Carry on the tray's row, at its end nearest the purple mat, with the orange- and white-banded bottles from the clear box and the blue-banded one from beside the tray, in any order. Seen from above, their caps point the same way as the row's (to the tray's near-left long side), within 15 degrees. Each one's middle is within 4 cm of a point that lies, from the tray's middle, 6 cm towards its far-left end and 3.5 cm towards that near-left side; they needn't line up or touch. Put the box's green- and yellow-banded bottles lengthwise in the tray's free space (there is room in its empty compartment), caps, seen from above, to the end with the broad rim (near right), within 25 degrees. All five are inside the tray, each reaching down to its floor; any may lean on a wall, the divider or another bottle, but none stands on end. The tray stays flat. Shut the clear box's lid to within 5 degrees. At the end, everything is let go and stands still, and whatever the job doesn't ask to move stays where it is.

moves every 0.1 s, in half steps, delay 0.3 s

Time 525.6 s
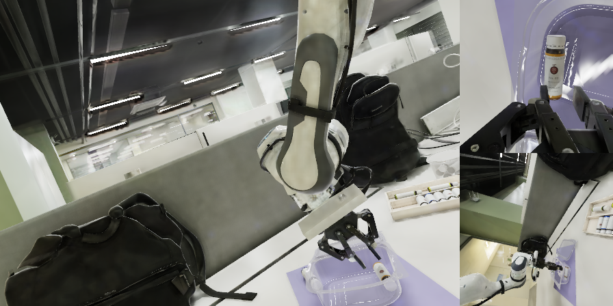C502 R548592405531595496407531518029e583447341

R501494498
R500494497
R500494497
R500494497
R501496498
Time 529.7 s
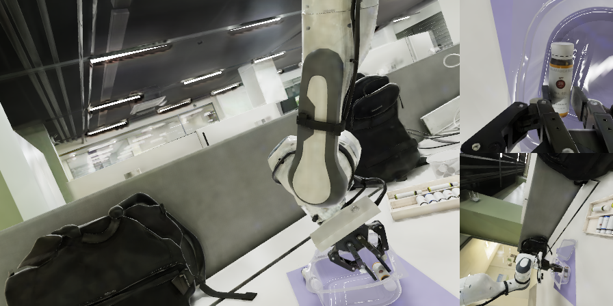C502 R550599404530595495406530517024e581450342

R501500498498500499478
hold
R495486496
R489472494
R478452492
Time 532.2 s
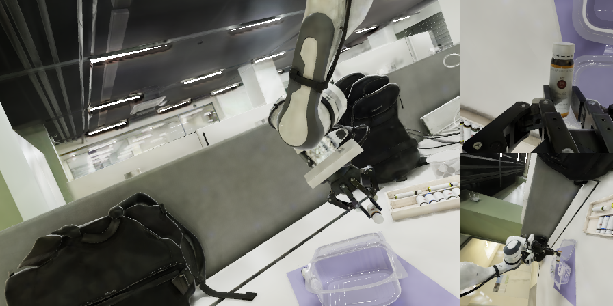C502 R567576426533594489411535528022e591443347

R559492563506500492490
R561492567506500492490
R562492570506500492490
R569492577505502491490
R558492565505500491490
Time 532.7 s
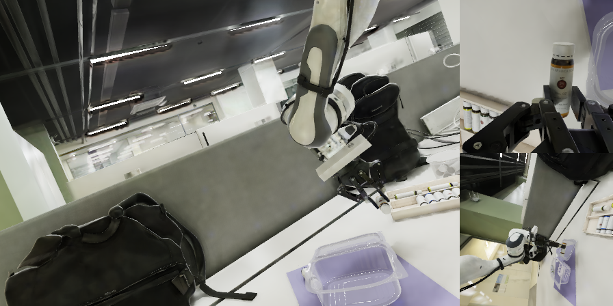C502 R578577436534593489412536531022e592446352

R560492566505502491490
R563492569505502491490
R569490574505502491490
R558488562503502493490
R559490563503502493490
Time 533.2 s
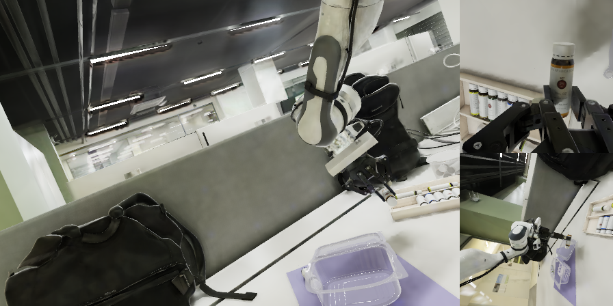C502 R588578447535593489413537533022e594450358

R561492567502502491490
R566494574502504491490
R555494562503502493490
R555502562503504493490
R550508559503504493490
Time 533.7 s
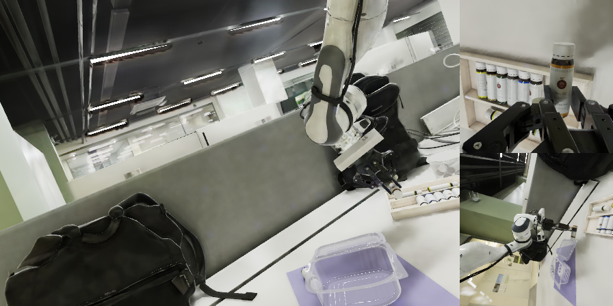C502 R598579457537592489415538536022e596455364

R546510558503504493490
R538506549502502494490
R525512536502502494490
R514514524502502494490
R506514518
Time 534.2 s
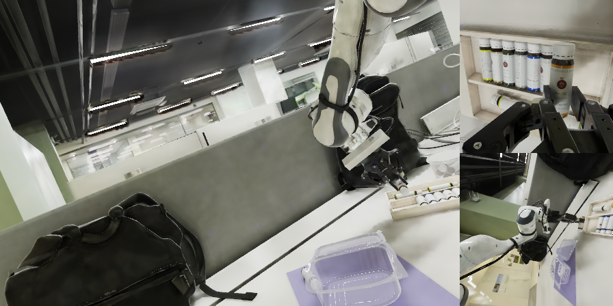C502 R607582465539591488417540538022e598462370

R503512515
R504508514
R504500514505502497490
R504498514505502497490
R504498514505502497490
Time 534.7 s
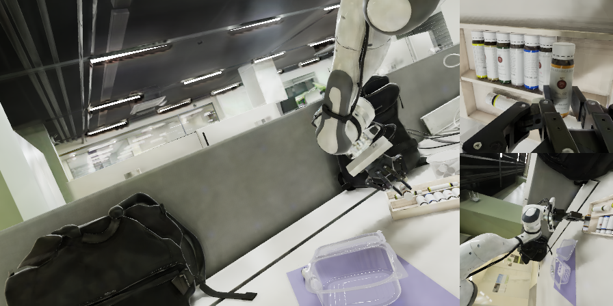C502 R610589468540591487418542538022e598468373

R503500515507502498490
R503498515507504498490
R503494515507504498490
R503490518507502498490
R502488517507502498490
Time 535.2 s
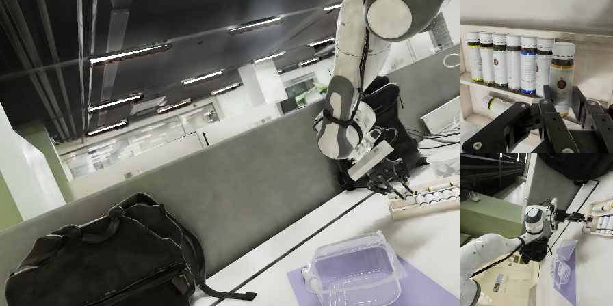C502 R610591468541590486418543538022e597470374

R502486517507502498490
R503486515507502498490
R503486513507502498490
R505490509
R505492504
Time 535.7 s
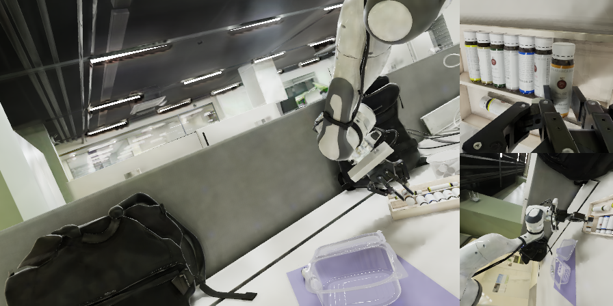C502 R610592468541590486418543538022e597471375

R504494501
R501494498
R501496496
R501496496
R501496496
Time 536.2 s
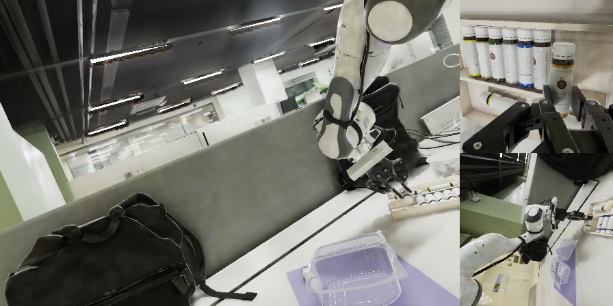C502 R610591471541591488419542540022e597471375

R501496496
R502498494
R502498494
R504498495
R503498497
R501498496
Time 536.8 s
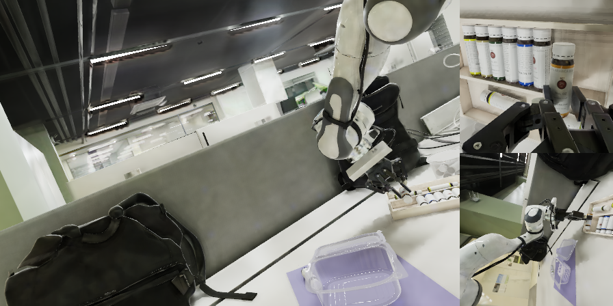C502 R610591471542590489419542540022e597471374

hold
hold
hold
hold
hold
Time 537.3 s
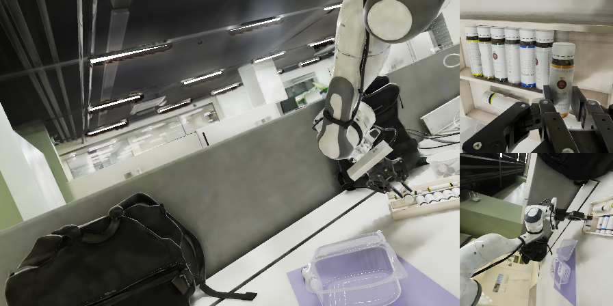C502 R611591470542590489419543540022e597470374

hold
R500508500
R501514498
R501522496
R502526494
R500524497
R498524499
